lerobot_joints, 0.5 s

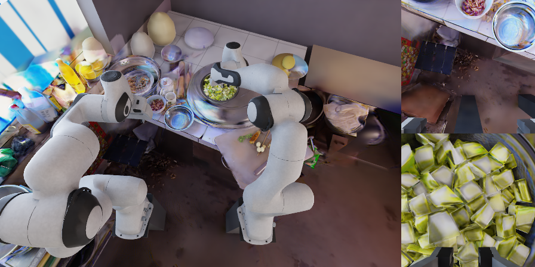R joints 4 36 12 -91 -9 125 45, 677 -149 189, -1 0 -100, 31 -95 0, 22. L joints -1 -39 0 -158 0 119 46, 329 304 321, 0 1 -100, -3 -100 -1, 78. Camera -176 -14 1142, 48 0 -88, 4 -100 2
{"right_j1.pos": 3.8, "right_j2.pos": 35.9, "right_j3.pos": 11.7, "right_j4.pos": -90.5, "right_j5.pos": -8.5, "right_j6.pos": 125.4, "right_j7.pos": 45.2, "right_grip.pos": 28, "left_j1.pos": -1.0, "left_j2.pos": -38.9, "left_j3.pos": -0.2, "left_j4.pos": -158.1, "left_j5.pos": 0.2, "left_j6.pos": 119.2, "left_j7.pos": 45.7, "left_grip.pos": 100}

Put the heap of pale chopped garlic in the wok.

{"right_j1.pos": 2.3, "right_j2.pos": 31.2, "right_j3.pos": 11.5, "right_j4.pos": -98.0, "right_j5.pos": -7.3, "right_j6.pos": 128.2, "right_j7.pos": 45.9, "right_grip.pos": 29, "left_j1.pos": -1.0, "left_j2.pos": -38.9, "left_j3.pos": -0.2, "left_j4.pos": -158.1, "left_j5.pos": 0.2, "left_j6.pos": 119.2, "left_j7.pos": 45.7, "left_grip.pos": 100}
